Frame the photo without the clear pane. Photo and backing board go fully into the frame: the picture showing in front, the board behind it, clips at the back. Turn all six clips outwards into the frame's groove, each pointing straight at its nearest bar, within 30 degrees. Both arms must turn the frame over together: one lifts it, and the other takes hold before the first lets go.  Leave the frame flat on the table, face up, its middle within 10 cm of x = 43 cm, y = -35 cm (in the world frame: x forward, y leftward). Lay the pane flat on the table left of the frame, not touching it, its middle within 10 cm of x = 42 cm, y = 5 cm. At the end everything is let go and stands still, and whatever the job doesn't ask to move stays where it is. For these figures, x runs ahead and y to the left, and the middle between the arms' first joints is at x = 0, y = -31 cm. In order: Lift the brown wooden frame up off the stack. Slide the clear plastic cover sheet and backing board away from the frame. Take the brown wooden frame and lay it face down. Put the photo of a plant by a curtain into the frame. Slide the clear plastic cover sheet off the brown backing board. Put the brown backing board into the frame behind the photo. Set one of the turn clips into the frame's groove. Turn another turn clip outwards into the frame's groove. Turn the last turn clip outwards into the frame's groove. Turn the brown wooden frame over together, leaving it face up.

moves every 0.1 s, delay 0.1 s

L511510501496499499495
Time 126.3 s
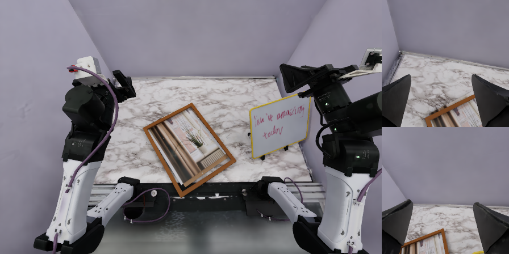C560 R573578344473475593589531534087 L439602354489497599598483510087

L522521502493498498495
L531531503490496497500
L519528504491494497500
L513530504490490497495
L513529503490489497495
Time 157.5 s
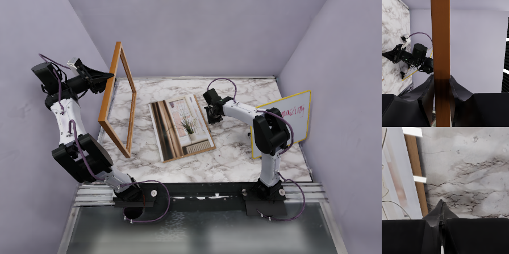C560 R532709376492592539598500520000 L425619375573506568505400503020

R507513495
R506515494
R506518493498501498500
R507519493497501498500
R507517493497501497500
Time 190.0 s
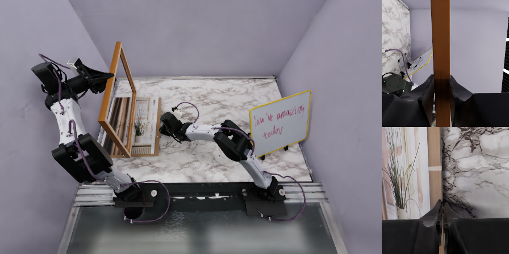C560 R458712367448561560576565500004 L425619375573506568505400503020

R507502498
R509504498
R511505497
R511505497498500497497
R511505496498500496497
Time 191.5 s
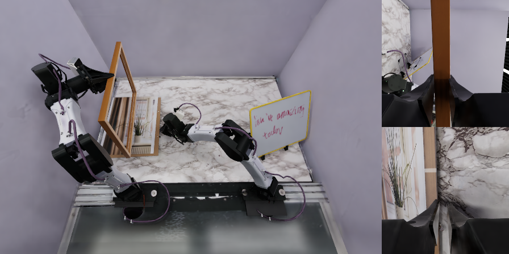C560 R460712366447560561575566500014 L425619375573506568505400503020

R519502500 L536501490500500498490
R526494499500499500507 L545496487
R529486498500499501508 L545489488504500499490
R530481496500498501506 L540490490504498500490
R529474496501498502511 L539493492503498499490
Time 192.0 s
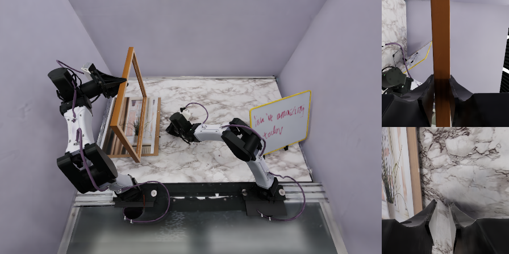C560 R473711365452564560578562497020 L441621369576505564503400505020

R525465496502497504510 L537495494502497498490
R523457495504497506507 L537497494502497498490
R509459499505497508500 L525497497502496499490
R507455501505497510508 L525495497502496499490
R508455500505496511508 L527495497503495499490
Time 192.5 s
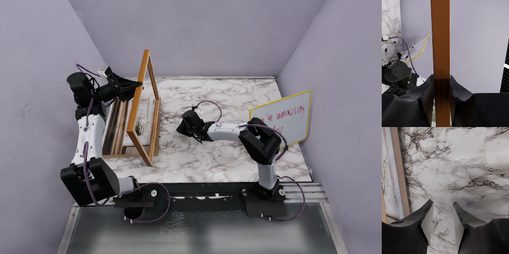C560 R487704363454566559580560496031 L455621366579504562501400505020

R516454496504496511506 L534498496503495498490
R509458500505497510500 L527497496502496498490
R503451500505496514500 L525495497503496498490
R500449498504496517500 L525495498503495498490
R505447493503495518500 L532497497503495498490
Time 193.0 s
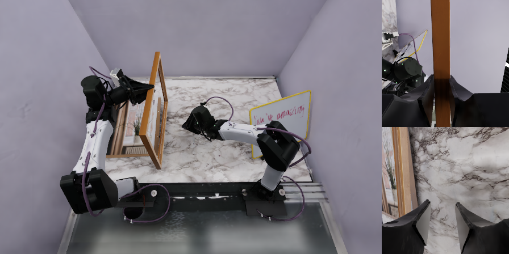C560 R496695361451564559577564495037 L466622363579503561500400506020

R500453497504496517500 L525496497503496498490
R497447498504496520500 L525494497504495498490
R495447496503496522500 L525494499504494498490
R498443493502496525500 L531495497504494497490
R499434494503497527500 L537494494504496497490
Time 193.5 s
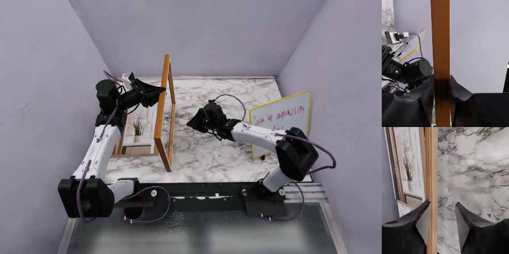C560 R502685359443559558569572496037 L478623360580503560499400507020

R498428494503496529500 L536493494504495496490
R498428494503496529500 L534491497505493496490
R499430493503495529500 L520490500506492496490
R500431492503495529500 L507489504506492497490
R499430491504494529500 L496487507506492497490
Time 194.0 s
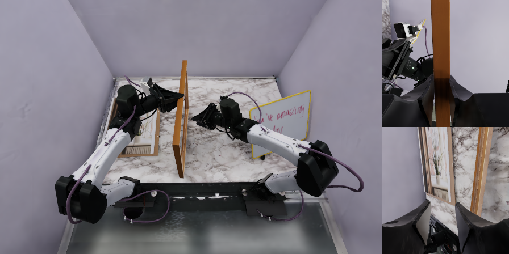C560 R508668356432546557552585494037 L494625355582503557498400509020

R500427491504494529500 L493485507507493497490
R501426490504494529500 L495485504507494497490
R502426490504494529500 L495485503507495497490
R502427489505494528500 L496486502506496497490
R501427488505494527500 L497490501504498498490
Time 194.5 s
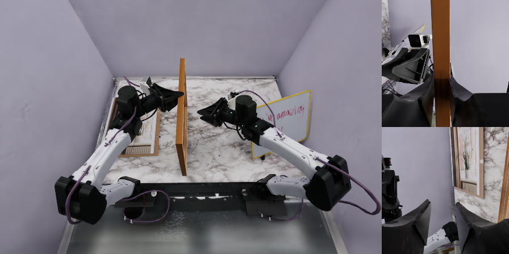C560 R513650353423529557530595492037 L493624356579501561497400506020

R501429488505494526500 L499494501
R499440490505494522500 L499499501
R491445493506494518500
R484450494507495514500
R480451495507495512500
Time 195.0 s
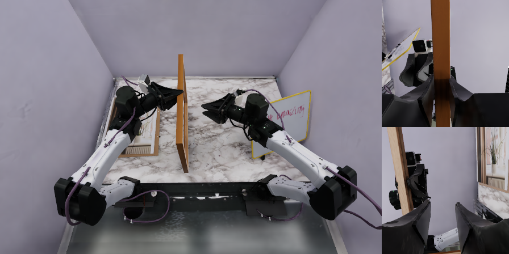C560 R515638351419517556513599489037 L493621357578498562495400502020

R479448497509496511500
R480451499508497510500
R483459501507498509500
R484464501505498508500
R485465501505498508500
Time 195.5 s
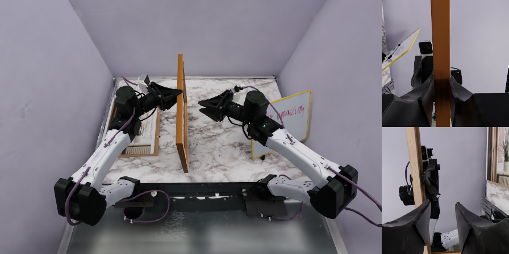C560 R511631349417512554509599491037 L492621357578498562495400502020

R484464501506498508500
R485463501506498508500
R487466500506498508500
R488468500506498508500
R490470500506498508500
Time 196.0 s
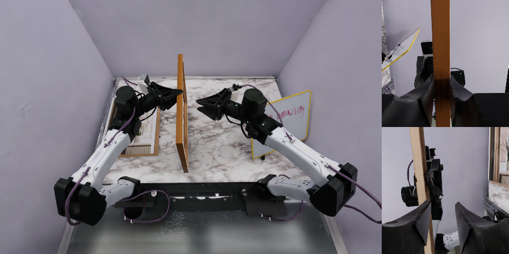C560 R509629350417512555509599491037 L492621357578498562495400502020

R490470500506497508500
R490470500506497508500
R490470500506497508500
R491472500506497508500
R494476499506498507500
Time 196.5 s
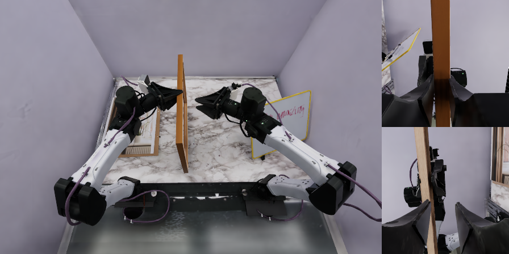C560 R507626350416510554507599491037 L492622357578498563495400503020

R498482499506499505500
R499488499505499503500
R499492499503499502500
R500496499
hold
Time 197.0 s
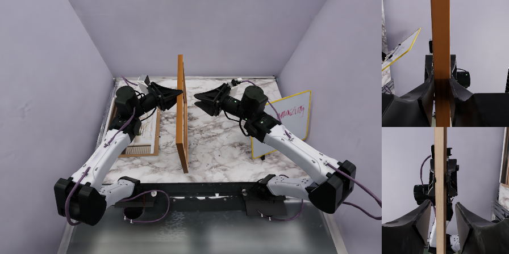C560 R507621350416503554502600497037 L492622357578498563495400503020

R500502499
R500503500
R500503500
R500503500
R500503501
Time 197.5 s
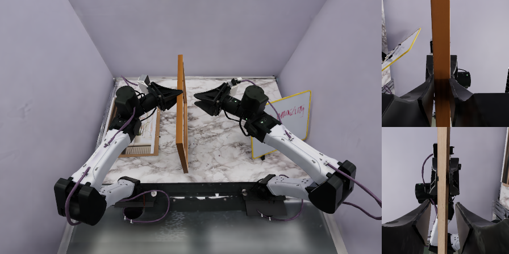C560 R507621350415503553502600497037 L492622357578498563495400503020

R500503501
R500503501
R500502500
R501502500
hold
R490501501
R482500502
R476499502499501500500
R478497504
R484495505499504500500
R489493506500504501500
R491494505500504501500
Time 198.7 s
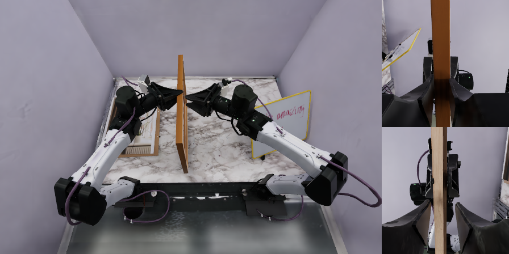C560 R498622349414505551503600496037 L492622357578498562495400503020

R492498504500504500500
R491499504500503500500
R491498504500503500500
R493497504
R496497504500503501500
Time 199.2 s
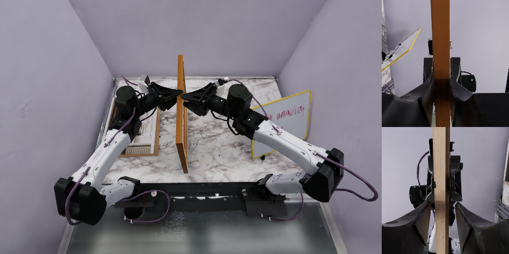C560 R494621350414505551503600495037 L492622357578498562495400503020

R498497503
R500497503
R500498503
R500497502
R500497502
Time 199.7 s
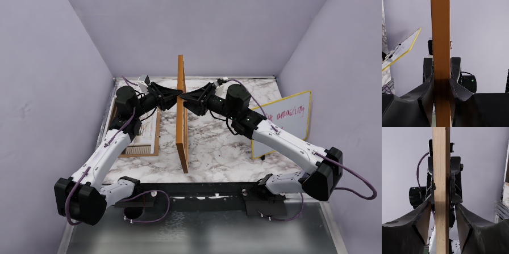C560 R494621350415505552503600495037 L492622357578498562495400503020

R500498502
R500498501
R500498501
R500498501
R500498500
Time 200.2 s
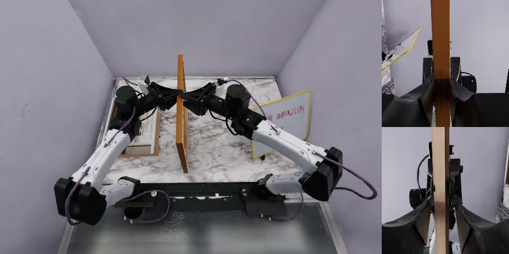C560 R494621350416505554503600495037 L492622357578498562495400503020

hold
hold
hold
hold
R500500500500500500463
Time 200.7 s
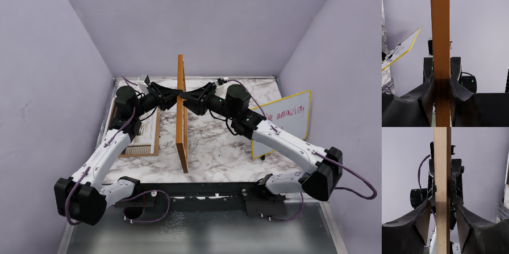C560 R494621351416504554502600495037 L492622357578498562495400503020

R500500500500500500463
R500500500500500500475
R500500500500500500487
R500500500500500500486
R500500500500500500486
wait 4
L500500500500500500520
L500500500500500500520
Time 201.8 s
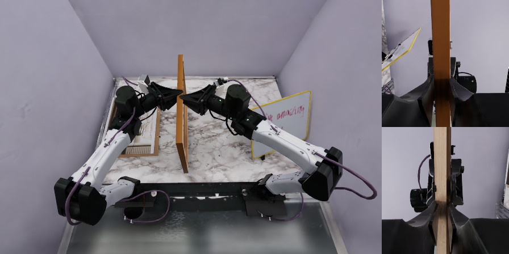C560 R494621351416504554502600495014 L492622357578498562495400503020

L500500500500500500519
R500497499 L500505500
R501496499 L486506499
R501496499 L471506499
R501497499 L457507499499499501500
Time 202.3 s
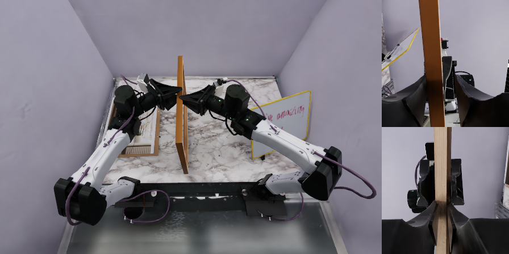C560 R493622351416505554503600494014 L491620357578497562495400502039

R501497499 L465506496
R515502497501500495490 L469511493499502506500
R529506494502500490490 L473520492497504511500
R540508491503500486490 L471527495495504515500
R549508488505500483490 L469528499496502518500
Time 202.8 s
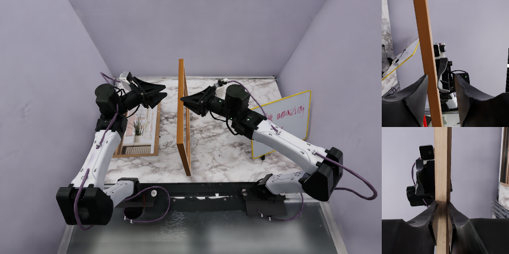C560 R497624351417512554510599492014 L473620359575500566501400498039

R550512485506498481490 L473532499495503521500
R542519484505497481490 L478536500494503520500
R535533487503496477490 L474542501492502522500
R531542489501495474490 L470545501492501524500
R522537490501495479490 L477539498492502519500
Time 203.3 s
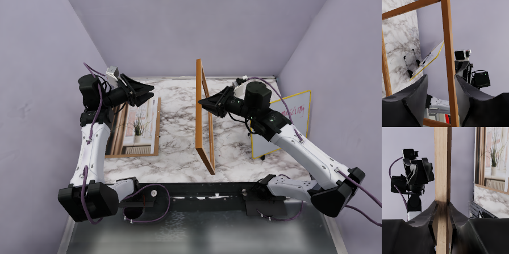C560 R512627348421524557527596497014 L463623361572514568523403495039

R512539491501496478490 L475541497492502521500
R502537491503496477490 L473543495492502522500
R487537493504496476490 L469541497493501524500
R476537496503497476490 L468541498493500523500
R471534500503498478490 L473540495492500521500
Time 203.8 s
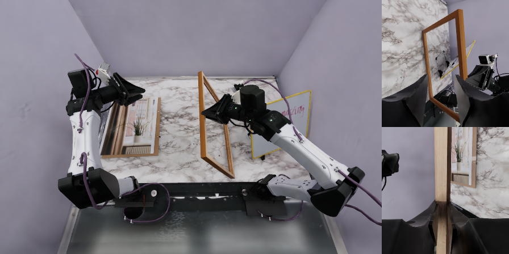C560 R512642345429546553553585498014 L450631365564533569550414496039

R472533502503500479490 L473539495492500521500
R474534503503502479490 L472537496493500521500
R475534503502502480490 L472535496493500520500
R477537503502502479490 L471534496493499520500
R479540503502502479490 L471534496493499521500
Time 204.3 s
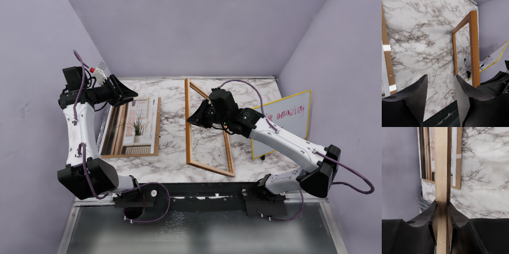C560 R499652345438558553568573501014 L441638366554547570568427497039

R482541502501502479490 L472532496493499520500
R482543501501502478490 L471532496494499520500
R483545501501502477490 L470532497494499520500
R484545501501502477490 L470531496494499520500
R487547501501501477490 L469532497493499520500
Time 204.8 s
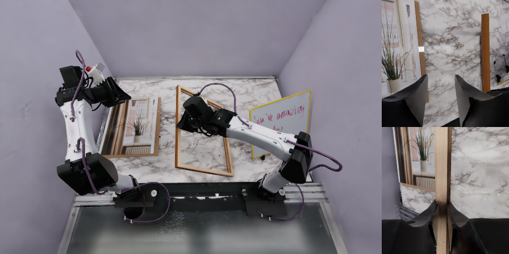C560 R486666345452569554583556502014 L429645369538558572585447498039

R489549501501501477490 L468531497493499521500
R492548501501501478490 L469530498494499520500
R494550501501501477490 L468529498495499521500
R497552501501501476490 L467528499495498521500
R499551500501501477490 L468530499495498520500
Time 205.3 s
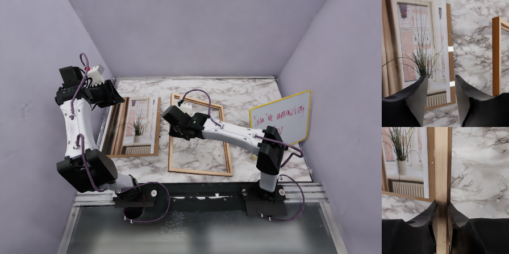C560 R478680345465576554592540502015 L420650370523565573594466500039

R501552500501501476490 L467535499494498520500
R502553499501501476490 L466539498493498521500
R504548500501501477490 L467538498493498520500
R507543499501501479490 L467536498493498520500
R510535499500501482490 L469534498494498518500
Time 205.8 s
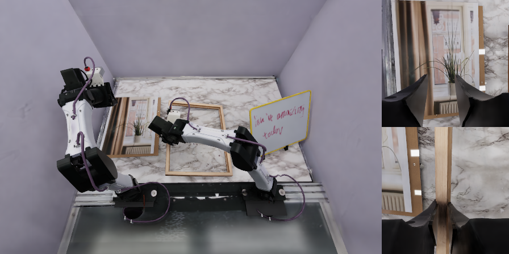C560 R473697345482581555598520503015 L409655373505567574599490502039

R512528499500501484490 L472533497494498517500
R512523499500501486490 L476531496494498514500
R514518499500501488490 L483527495493499510500
R514517498500500488490 L489523494494499506500
R514516498500500488490 L494522493493499503500
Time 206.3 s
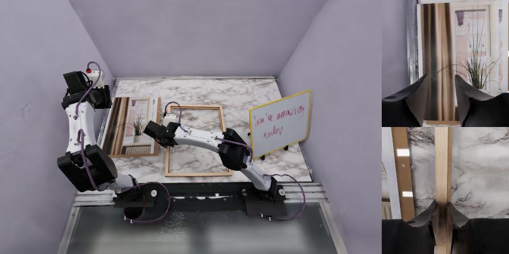C560 R471705345490582556599511503015 L400659375492566575600508504039

R514518498500500488490 L497523491493499501500
R515519497500500488490 L498523490492500500500
R515518497500500488490 L499524490492500500500
R515518497500500488490 L500521490493500499500
R515516498500501489490 L501516492494500499500
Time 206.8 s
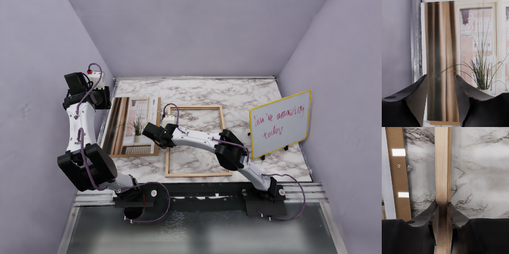C560 R471708345493583556600506503015 L399663374490568573599510504039

R515513498500501490490 L501508495497500499500
R515510498500501491490 L501503497
R515509498500501491490 L501501498
R515508498500501491490 L501501498
R515508498500501491490
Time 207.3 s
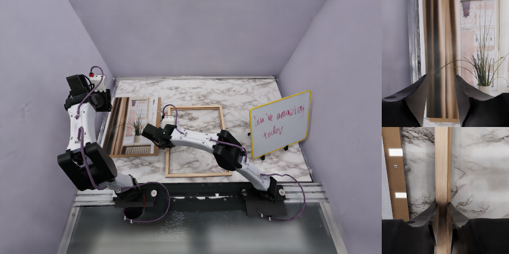C560 R471709345494583556600505503015 L399665373491570571599510504039

R515507498500501492490
R514505498500500493490
R512503499500500494490
R510503499500500496490
R508502498499500497490
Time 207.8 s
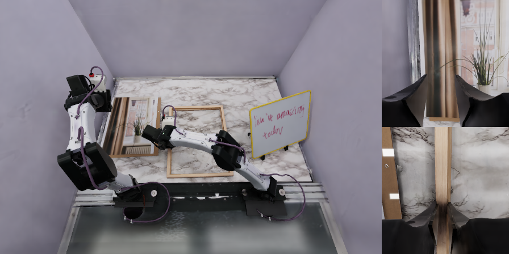C560 R473711345499582557600500502014 L399665372491570570599509504039

R505502498
R505502498
R504502499
R504502499
R504502499
R504502499
R504502499
R504502499
R503502498
R502502498
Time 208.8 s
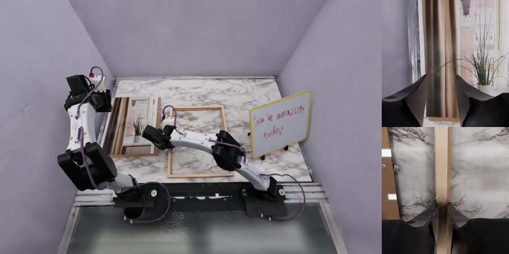C560 R474711345499582557600499502014 L399665372491571570599509504039

R501502498
R502502499
R502502499
R501502498
R501502498
R501502498
R501502499
R501502499
R501502499
R501502499
R501502499499500499520
R501501498499500499520
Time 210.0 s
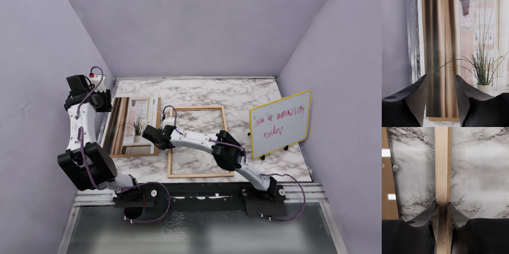C560 R474711345499582557600499502015 L399665372491570570600509503039

R501501498500500499519
R493499502
R489497504502500505500
R489495505502500505500
R489492505502500505500
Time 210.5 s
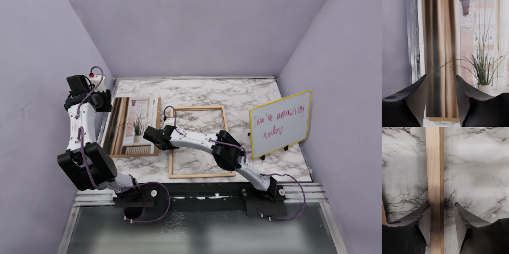C560 R477712343504584555600494503033 L399665372491570570600509503039

R489489505502500505500
R489482504502500505500 L492511502
R489475504502500505500 L484524504
R489472504502500505500 L481528504
R492461504502500505500 L478531508
R496453502502500505500 L479533512
R499444501503500505500 L478535513
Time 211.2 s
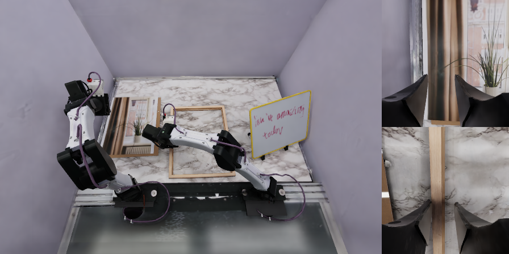C560 R477707343504584555600494503033 L394672371490571570599508506039

R509441498504500507500 L478537512
R518438496505501509500 L477536512
R526435495507501511500 L477535512
R526435496508501512500 L477536512
R524441497509501513500 L478537512
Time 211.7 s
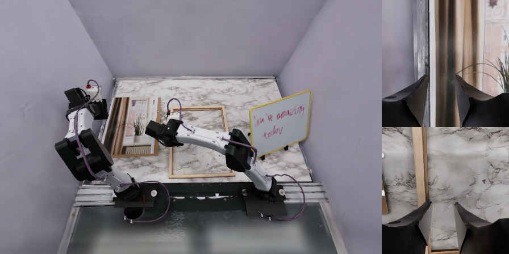C560 R487692339503584555600494503033 L385686374490571570600508506039

R523448498510501513500 L478537512
R524451499510502512500 L485527510
R524450500511502512500 L491516508
R524448501511502513500 L497507506
R526449500511502512500 L499505505
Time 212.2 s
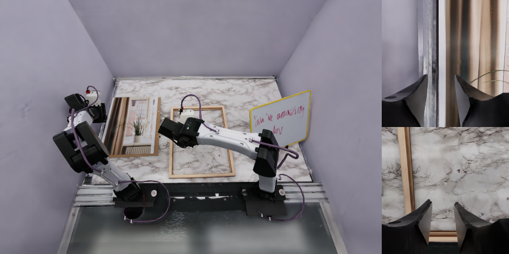C560 R499679335498581558600501502033 L380694376490570570599509505039

R527450499511502512500 L500506504
R527451499511502511500 L500507503
R530453499510502510500 L500507502
R531454499510502510500 L500507501
R534456498509502508500 L501504501
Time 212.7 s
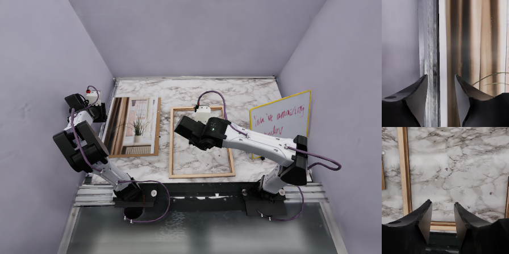C560 R510665332490576564599511502033 L379695376491570571600509504039

R536457497509502507500
R537458497509503507500
R538459497509503506500
R539460497508503506500
R540461497508503506500
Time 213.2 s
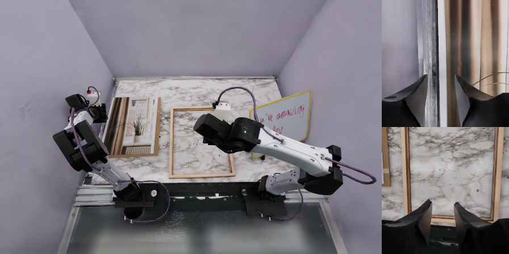C560 R522654328486572568598517503033 L379695376491570571600509504039

R540462497508503505500
R540462496508503505500
R539461495508503505500
R539459496508503506500
R539455496509503507500
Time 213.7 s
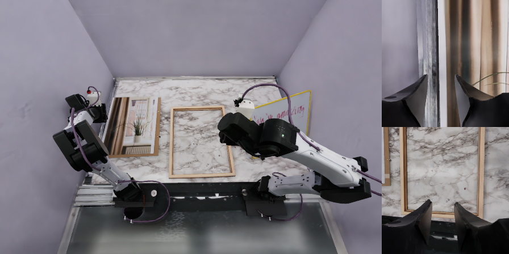C560 R536643325483568572598521503033 L379695376491570571600509504039

R539452496509503508500
R538454496509503508500
R529464499507503507500
R525469500507503505500
R520473500506503505500
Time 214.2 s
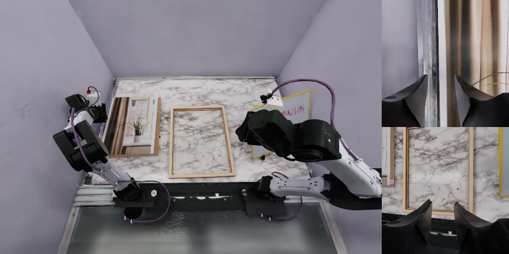C560 R548632322480563575596527503033 L379695376491570571600509504039

R518472500506502505500
R517472500506502506500
R516474501506502506500
R513476501506502506500
R511478501506502506500
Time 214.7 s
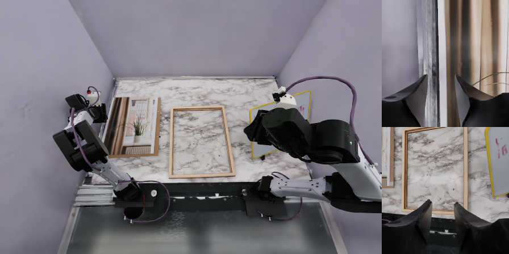C560 R554627320481561577596527502033 L379695376491570571600509504039

R510478501506502506500
R510478502506502506500
R510477502506502506500
R508479503506502506500
R505481503505502506500
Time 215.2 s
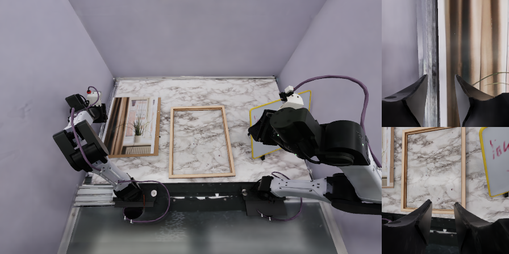C560 R557625320480560577596528503033 L379695376491570571600509504039

R503483503505502506500
R502484504505502506500
R502484504505502506500
R502484504505502506500
R501484504505502506500
